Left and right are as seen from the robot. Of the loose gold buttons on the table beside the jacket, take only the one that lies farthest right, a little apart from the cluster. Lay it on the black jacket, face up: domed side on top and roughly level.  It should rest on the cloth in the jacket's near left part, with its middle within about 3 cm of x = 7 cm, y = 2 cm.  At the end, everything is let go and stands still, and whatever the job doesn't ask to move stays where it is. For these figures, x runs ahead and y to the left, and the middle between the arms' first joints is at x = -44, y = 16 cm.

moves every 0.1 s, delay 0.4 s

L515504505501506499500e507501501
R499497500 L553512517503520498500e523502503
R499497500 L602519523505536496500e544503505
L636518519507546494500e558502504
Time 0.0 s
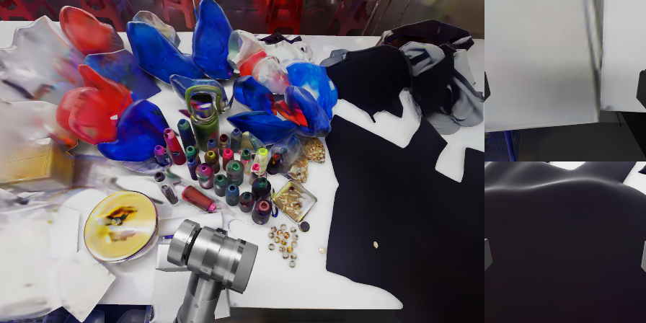C562 R695663243499539592600502500080e707633093 L484657263498600501600502502080e480634205

L648510509509547493500e562498503
L631501498510540494500e554496500
L584496494507525496500e535497499
L532498497503509498500e513498500
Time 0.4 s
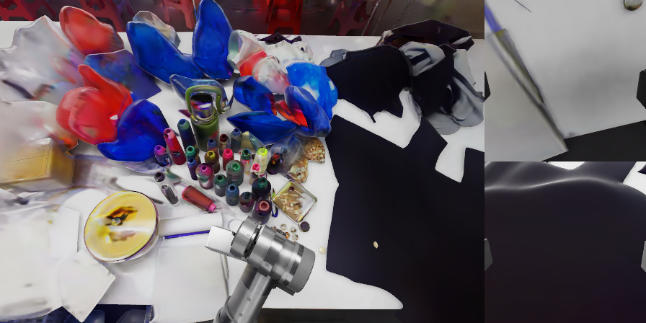C562 R696663243499540592600502500080e707633093 L515663270505600506592498461080e491635206

L504500501
L497501502
L497501503
L497501502
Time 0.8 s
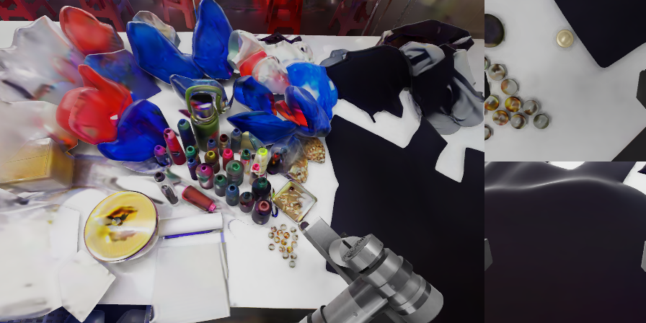C562 R696663243499540592600502500080e707633093 L561663270518598512562499421080e510634206

L498500502
L498500501
hold
hold
hold
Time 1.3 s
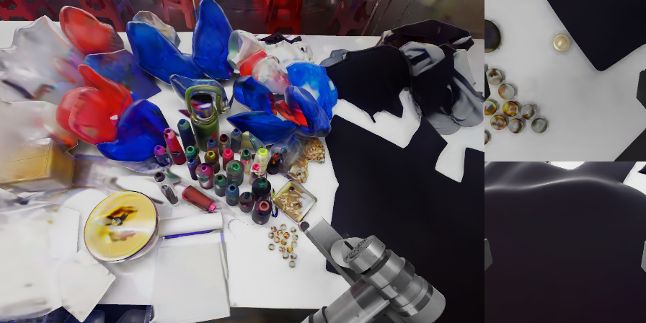C562 R696663243499540592600502500080e707633093 L561663270518597513561499421080e511634206

hold
L504501501500504501500e499497504
L516503504502515502500e494491513
L525507506503527504500e488483524
L524514505502535507500e483474532
L516521504501537508500e480468536
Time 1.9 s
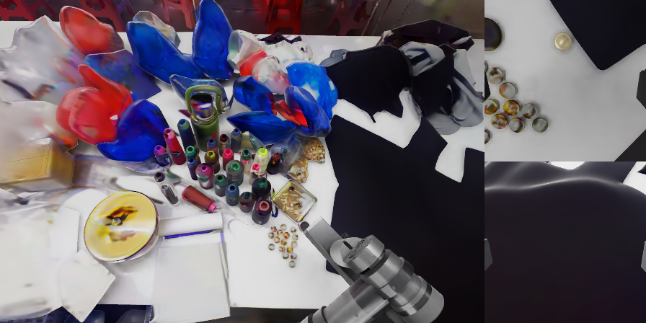C562 R696663243499540592600502500080e707633093 L561663270518598513561499421080e510634206

L504527504500535509500e479464535
L488529507499530510500e480462532
L478526510498524509500e482464527
L475519512498516507500e486471520
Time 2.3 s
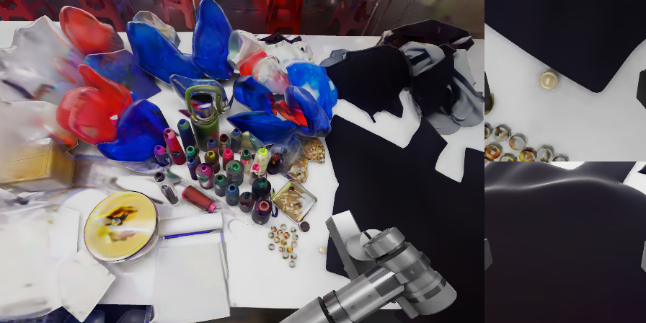C562 R696663243499540592600502500080e707633093 L572669270517598507520503402080e505626217

L482512508499508504500e491482511
L491503505500503502500e496493505
L497500502
hold
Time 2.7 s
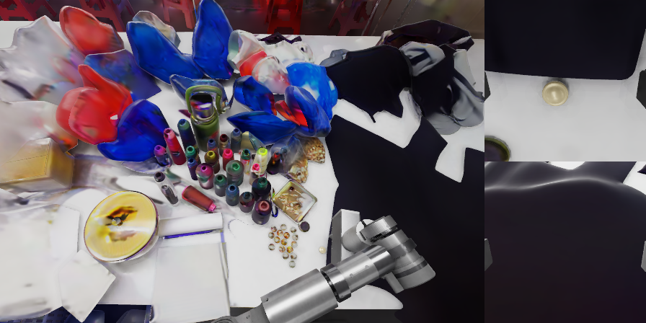C562 R696663243499540592600502500080e707633093 L570680272509600499479501402080e498613228

hold
hold
L500501500500500500460
L501502500500500499460
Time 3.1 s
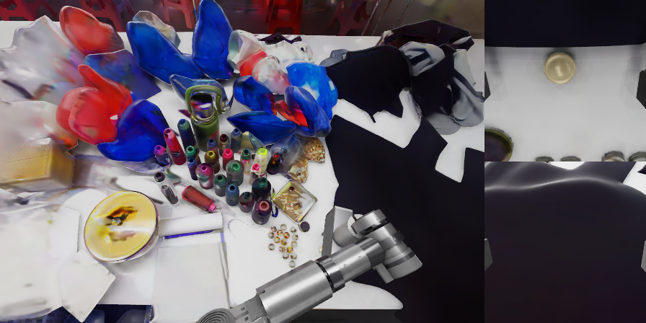C562 R696663243499540592600502500080e707633093 L565683274505600498472499404080e495608231

L501502500500499499474e507514491
L501501500500499500490e511517489
L505503496
L503503498
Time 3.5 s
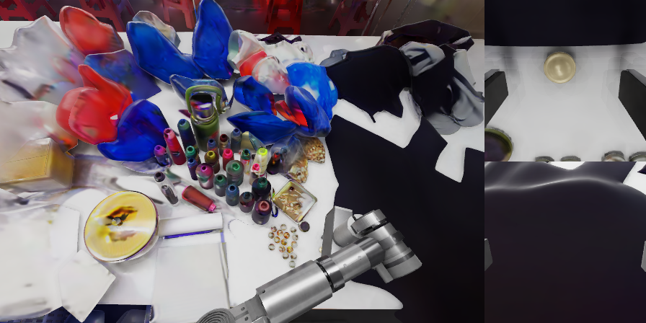C562 R696663243499540592600502500080e707633093 L565683274505600498472499404052e496609231

L501502500e511512491
L501502500e513515489
L505504496
L502503498
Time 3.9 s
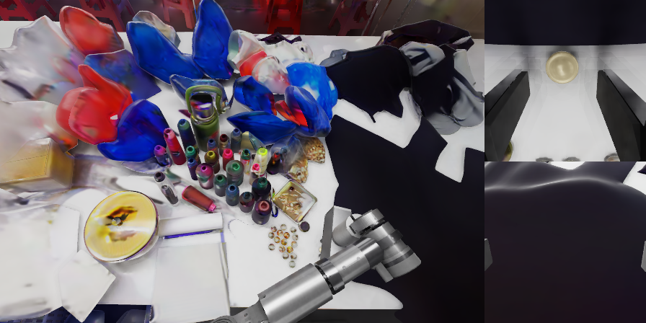C562 R696663243499540592600502500080e707633093 L565683274505600498473499404036e498613228

L500503500
L500503500e508507494
L500502499e509508493
L503503497
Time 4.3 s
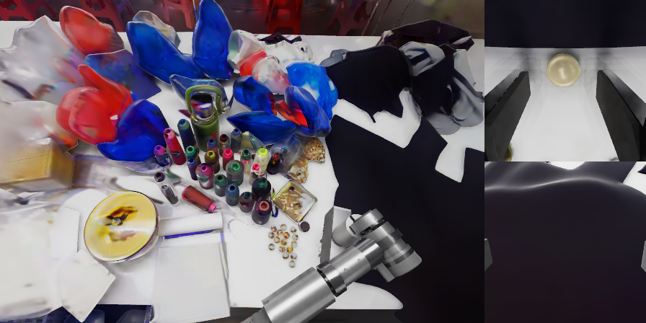C562 R696663243499540592600502500080e707633093 L565684274505600498473499404035e501617225

L501503499
L500502500
L501502500
L501503500
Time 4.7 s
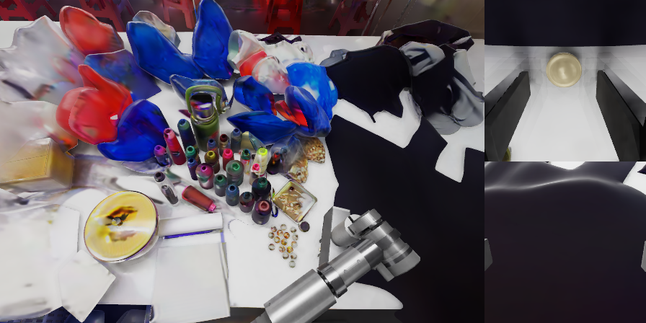C562 R696663243499540592600502500080e707633093 L565685274505600498473499404035e502619223

L500503499
L500502499e505504496
L500502500e505504496
L502502499
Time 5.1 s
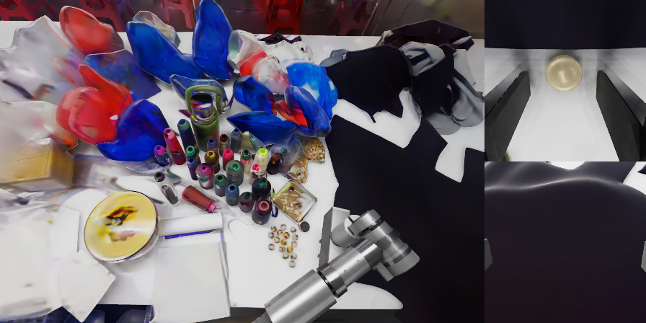C562 R696663243499540592600502500080e707633093 L565686275505600498473499404035e503619223

L500502499
hold
L500500500
hold
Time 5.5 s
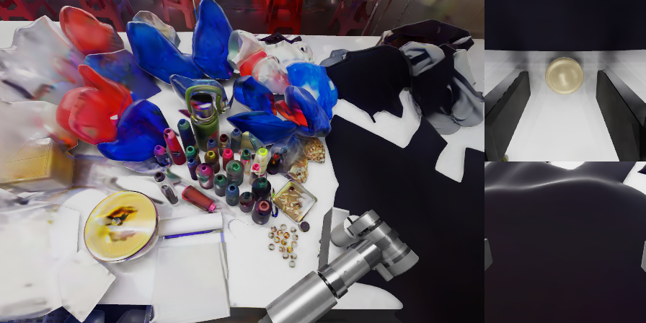C562 R696663243499540592600502500080e707633093 L565687275505600498473500404035e503620222

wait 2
L500501499500500500477
L500501500500500500477
L500500500500500500492
L500500499500500500495
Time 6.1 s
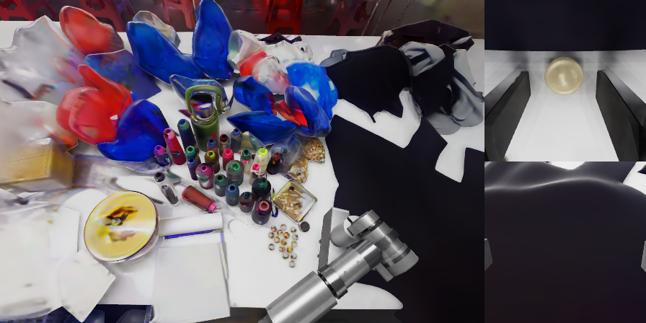C562 R696663243499540592600502500080e707633093 L565687275505600498473500404035e504620222

L500500500500500500495
L500500500500500500495
L500500500500500500505
hold
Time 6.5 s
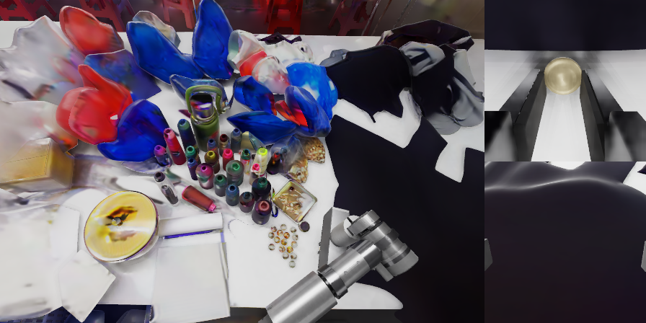C562 R696663243499540592600502500080e707633093 L565687275505600498473500404018e504620222

hold
L500486500
L500472500
L511459502
L521450503
L515468503
L506490502
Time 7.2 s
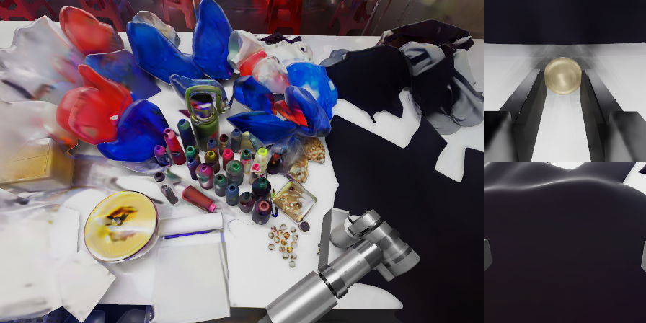C562 R696663243499540592600502500080e707633093 L564684274504600497473498404018e504619223

hold
hold
hold
L503501501500499500500e501500500
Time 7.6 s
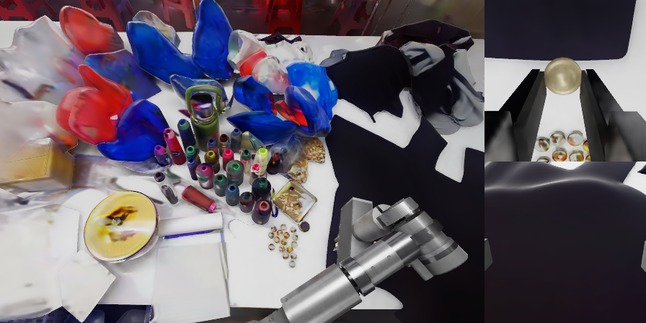C562 R696663243499540592600502500080e707633093 L571669275505600498473500404018e508613226

L510503502501495499500e504501499
L519505502502491497500e507502498
L528508502503488496500e510502497
L534510502503486495500e513502496
L540509502503484493500e516502495
L545508502503482492500e518502494
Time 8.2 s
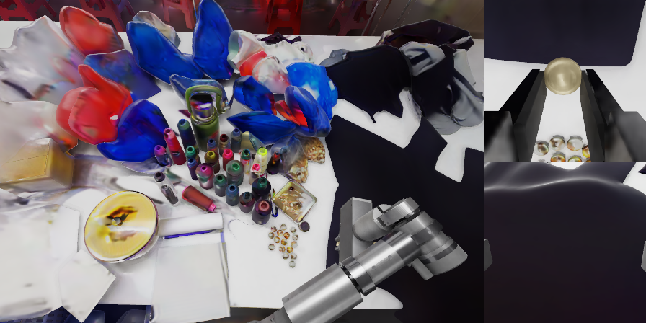C562 R696663243499540592600502500080e707633093 L573670275507600499479501402018e509613226

L548508501503481491500e520501494
L549506499502481490500e519501493
L548504497501482490500e520500493
L547502497501484490500e519500493
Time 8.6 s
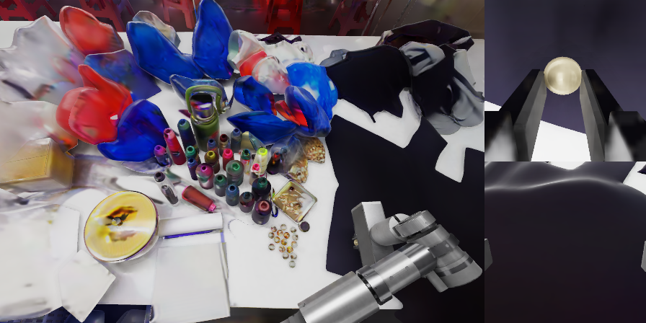C562 R696663243499540592600502500080e707633093 L589673277515599507504507400018e515614225

L544501496501486490500e517500493
L538500495500487490500e514500494
L531499496499490492500e512499495
L524498496499493494500e510499496
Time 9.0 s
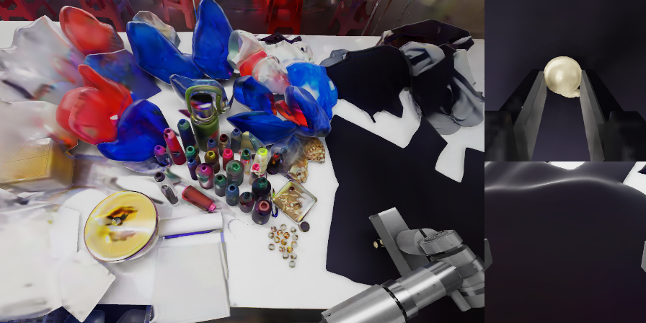C562 R696663243499540592600502500080e707633093 L609676278527595516535506407018e523614222

L514498497500496497500e506499498
L505500499e502500499
hold
hold
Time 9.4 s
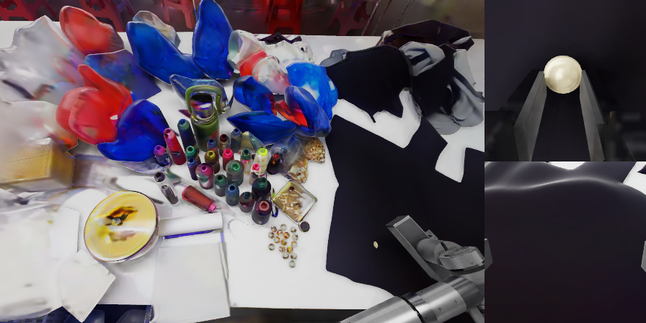C562 R696663243499540592600502500080e707633093 L624675277535591522552500415018e528614220

hold
hold
L500501500
L500502500
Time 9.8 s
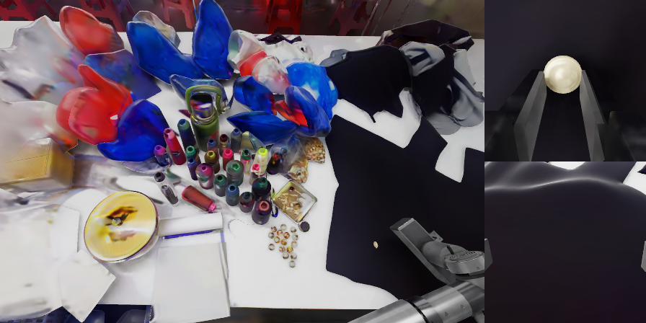C562 R696663243499540592600502500080e707633093 L627676276536590523554500416018e530614219

L500502500
L500502500500500499500
L500503500
L499504500
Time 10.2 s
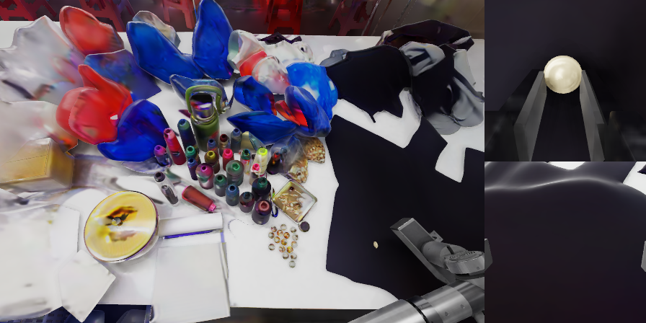C562 R696663243499540592600502500080e707633093 L627676276536590523554500416018e530614219

L499503499
L500502499
L500503500
L500503500
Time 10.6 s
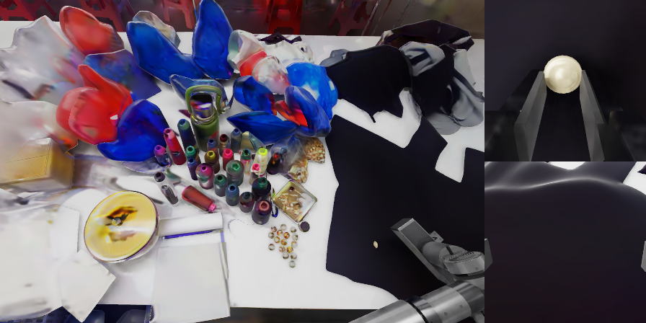C562 R696663243499540592600502500080e707633093 L628676276537590523554499416018e530614219

L500503500
L500503500
L500503500
L499502500
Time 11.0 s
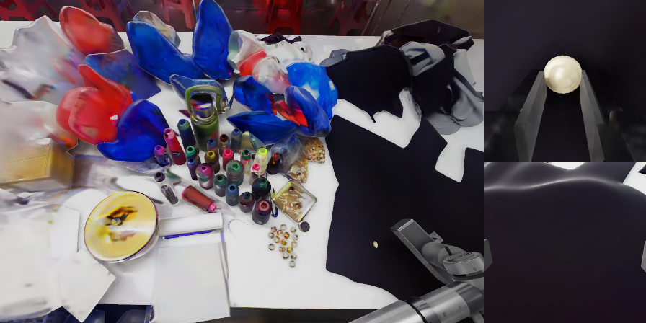C562 R696663243499540592600502500080e707633093 L628677276538590523554499416018e530615219

L499503499
L500503499
L500503500
L500500500
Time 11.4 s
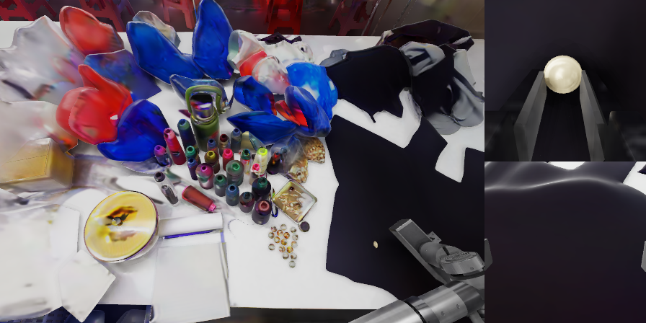C562 R696663243499540592600502500080e707633093 L628678276538590523554499416018e530615219

L500500500
hold
L500499500
L499499499
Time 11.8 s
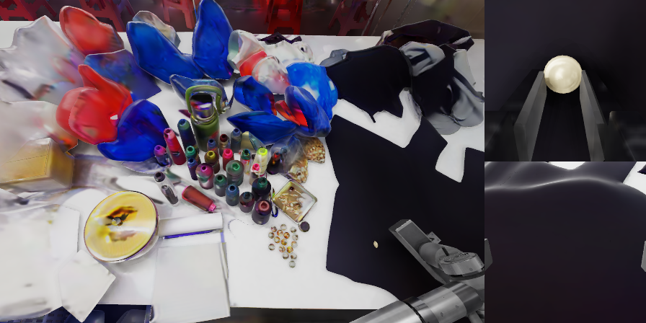C562 R696663243499540592600502500080e707633093 L628678276538590523554499416018e530615219

hold
L500500500500500500514
L500500500500500500513
L500498500
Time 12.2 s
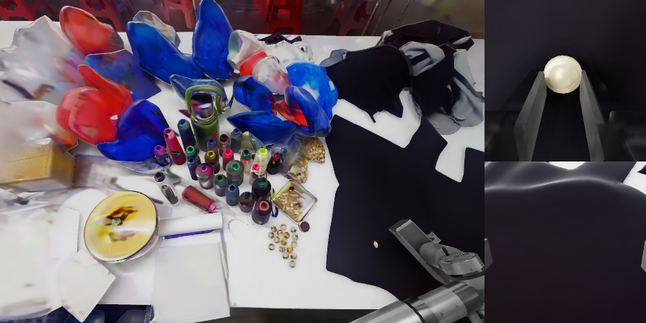C562 R696663243499540592600502500080e707633093 L628678276538590523554499416018e530615219

L499498500
L499489500
L499480500
L495466498e498500501
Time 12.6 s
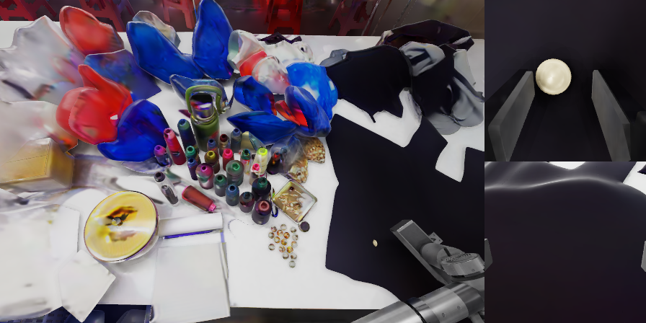C562 R696663243499540592600502500080e707633093 L628678276538590523554499416031e530615219

L490456495e495501501
L496473496
L500493499
hold
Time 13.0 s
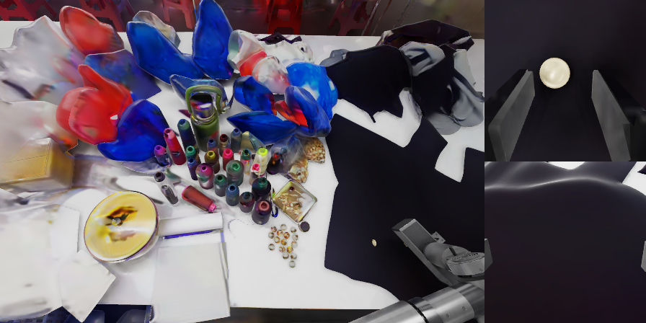C562 R696663243499540592600502500080e707633093 L626672275536590523554499416031e529614219

hold
hold
hold
hold
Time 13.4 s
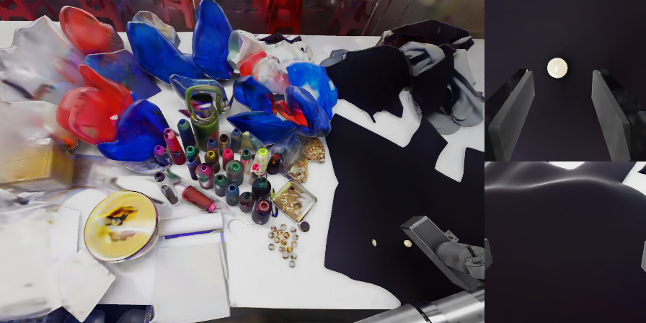C562 R696663243499540592600502500080e707633093 L625663274538590523554499416031e528614220

hold
hold
hold
hold
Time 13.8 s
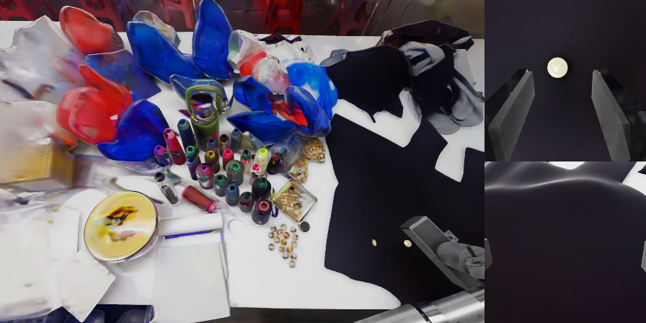C562 R696663243499540592600502500080e707633093 L625663274537590523554499416031e528614220

hold
hold
hold
hold
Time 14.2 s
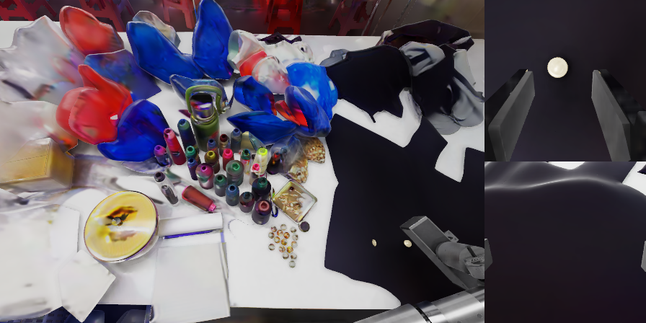C562 R696663243499540592600502500080e707633093 L625663274537590523554499416031e528614220

hold
hold
hold
hold
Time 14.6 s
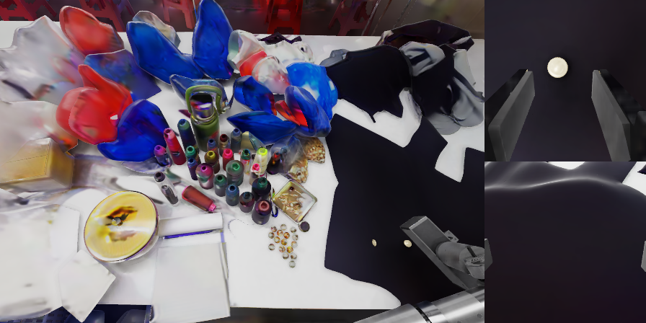C562 R696663243499539592600502500080e707633093 L625663274537590523554499416031e528614220

done
